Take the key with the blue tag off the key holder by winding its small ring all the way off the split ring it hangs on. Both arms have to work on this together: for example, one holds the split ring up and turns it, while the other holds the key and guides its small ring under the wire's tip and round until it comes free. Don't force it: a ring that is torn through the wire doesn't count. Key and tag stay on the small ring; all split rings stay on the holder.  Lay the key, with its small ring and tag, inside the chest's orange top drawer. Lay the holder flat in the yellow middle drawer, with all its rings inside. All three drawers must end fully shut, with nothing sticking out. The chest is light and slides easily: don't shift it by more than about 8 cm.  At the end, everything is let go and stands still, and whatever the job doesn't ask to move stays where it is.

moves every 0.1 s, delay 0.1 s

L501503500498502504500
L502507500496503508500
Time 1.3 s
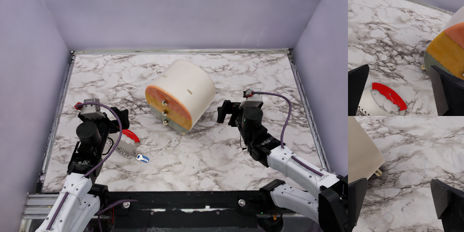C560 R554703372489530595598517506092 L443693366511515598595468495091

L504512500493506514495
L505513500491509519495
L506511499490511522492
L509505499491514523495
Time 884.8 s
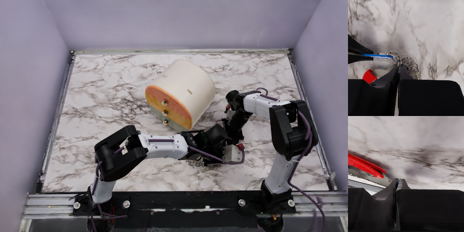C560 R550736342471592476595526483003 L547731330570572499486512402004

hold
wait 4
L500501499500501497500
R500499500501500501498 L500500499499501493500
R500499500501500502498 L499499500498502489500
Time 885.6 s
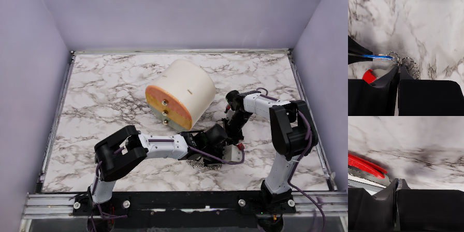C560 R550736342471592476595526483003 L547732329571571498486512402004

R500499500501499503498 L499497500496502486500
R500499500501499503498 L499496501495502485500
R501499501502499504497 L500496501495501484500
R501499501502499504497 L500496501495501484500
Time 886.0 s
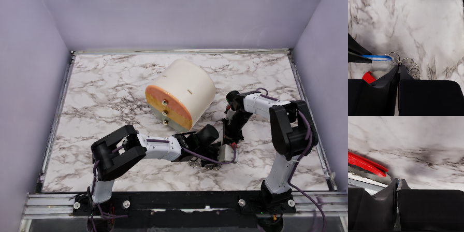C560 R549736342469592475595527482004 L547732329579561495485511402004

R501499501502498504497 L500496500495501483500
R501499501502498504497 L500495500495502483500
R501499501503497504497 L500496500495502483500
R502500502503498503497 L501497500496502486500
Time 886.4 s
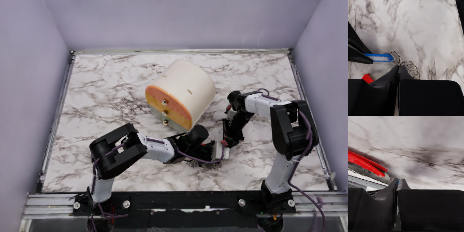C560 R549736342465590475593531481004 L546731330588547492486509401004

R503500503503498501497 L503499500496501489500
R504501504504498499497 L503501501497501493500
R504502504503499498497 L502503501498500496500
R503503503503499498497 L501504501
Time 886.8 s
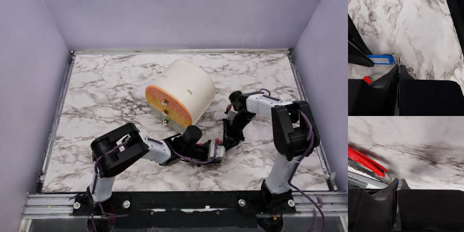C560 R549735341462589475592534482004 L546729329592537490486508401004

R503503503 L500505501
R503503502 L500505501
R502503502 L500505501
R502502502 L500504501
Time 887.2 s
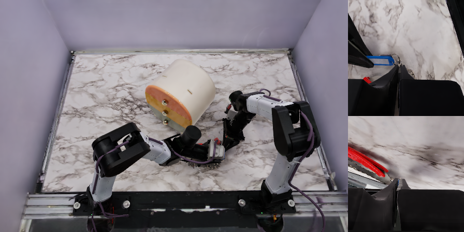C560 R549735342463590476592534483004 L546729330593535490486508401004

R502501501 L499503500
L499502500
L499502499
L499502499
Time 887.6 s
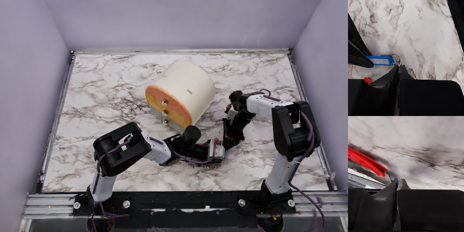C560 R549736342463590477593534484004 L546730330593535490486508401004

L499502499
L499502499
L499502499
L499502499
L499502499
L499502499
L499502500
L499502500
L499502499
L499502499
L499502500
L499502500
L499502500500500501506
L499502499
L499502499
L499502500
L499502500
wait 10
L499501500
R500500499 L499500500
R500500498499500499498 L499499500
R500499497499500498498 L499498500
R500499497 L500497499
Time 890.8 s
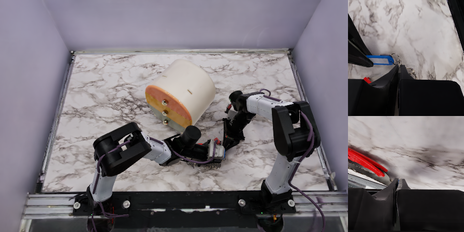C560 R549736342464590477593533483003 L546730330593535490486508401004

R500499496499500497498 L500496500
R500499496 L500495500
R500498495 L499495500
R500498496 L499495499
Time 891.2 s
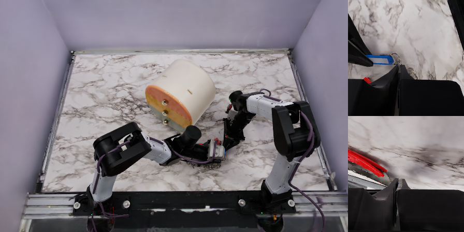C560 R549736342464591477593532482003 L546730330593536490486508401004

R500498496 L499495500
R500498496 L499495499
R500498496 L499494500
R500498496 L499495499
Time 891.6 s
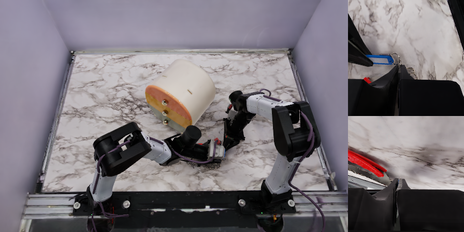C560 R550736342465591477593531481003 L546730330593536490486508401004

R501499496 L500495500
R501500497 L500496500
R502501497 L501497500
R502501497 L501498500
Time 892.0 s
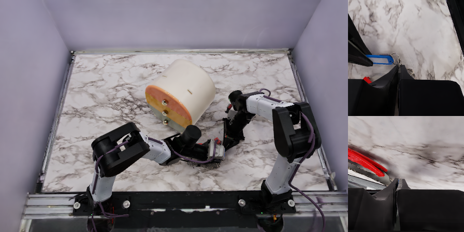C560 R549735342465591478593531482003 L546729330593536490486507401004

R502501497 L501498500
R502501498 L501498500
R502501498 L501498501
R502501498
R501501498
R501501498
R501501499
R501501499
R500502499500499501498
R500502500500499502498
R499502500501499504498
R497501499501499506498
R496501499501499507498 L501498501
R495501500501499509498 L501498501
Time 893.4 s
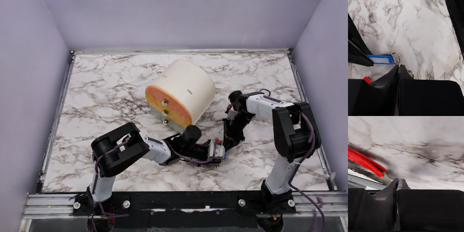C560 R549735342465591477593531482003 L546729329593536489486507401004

R495501501501500509498 L501498502
R495501502501500509498 L501498502
R495501502501501508498 L501498502
R495500502501501507498 L501498502
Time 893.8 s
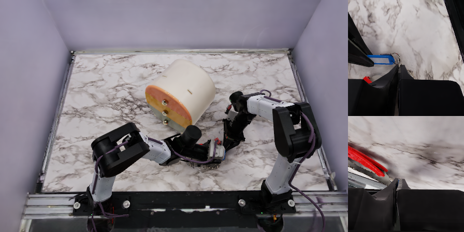C560 R549735341462590477592535484003 L546729329593536489485507401004

R495501502501501506498 L500498502
R495500502501501506498 L500498502
R496500502501501505498 L500498502
R496500502501501504498 L501498502
